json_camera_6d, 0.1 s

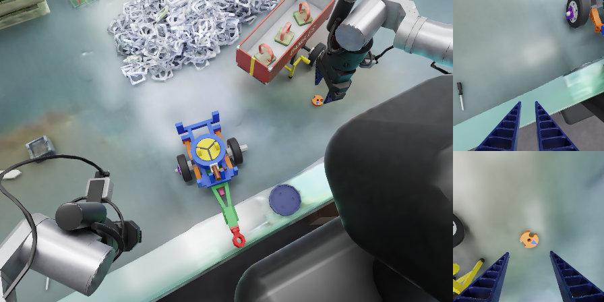R 273 -168 990, 0 35 94, 29 90 -33, 62. L -222 174 732, -1 10 100, 100 -5 2, 23. Camera 918, 0 -35 -94
{"right": {"position": [0.273, -0.168, 0.990], "rotation": [0.957, -0.274, 0.099, 0.291, 0.897, -0.332], "gripper": 0.062}, "left": {"position": [-0.222, 0.174, 0.732], "rotation": [-0.056, -0.994, 0.098, 0.998, -0.054, 0.019], "gripper": 0.023}}

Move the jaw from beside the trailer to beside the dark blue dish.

{"right": {"position": [0.273, -0.161, 1.006], "rotation": [0.957, -0.274, 0.098, 0.291, 0.895, -0.338], "gripper": 0.063}, "left": {"position": [-0.222, 0.174, 0.732], "rotation": [-0.056, -0.994, 0.099, 0.998, -0.054, 0.018], "gripper": 0.023}}
